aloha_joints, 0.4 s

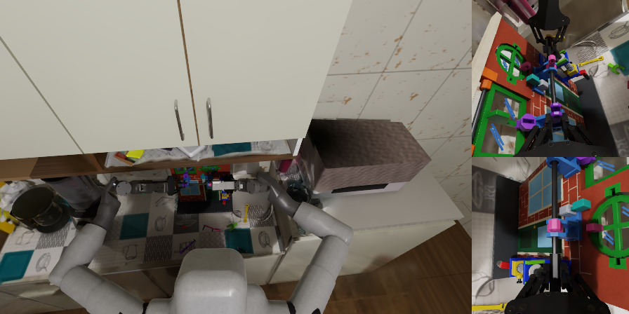R joints 86 37 -87 -90 25 26 34, 558 7 257, 48 58 -66, 79 4 61, 15. L joints -68 63 68 -78 -40 -19 -57, 534 188 279, 32 -85 -41, -82 -4 -57, 13. Camera -78 -32 1231, 63 -2 -77, -1 -100 2
[-1.188, 1.101, 1.192, -1.360, -0.692, -0.331, -1.001, 0.18, 1.504, 0.646, -1.520, -1.579, 0.441, 0.446, 0.594, 0.20]

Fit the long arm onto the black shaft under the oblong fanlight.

[-1.190, 1.103, 1.190, -1.361, -0.693, -0.330, -1.003, 0.38, 1.504, 0.646, -1.521, -1.579, 0.441, 0.446, 0.594, 0.00]
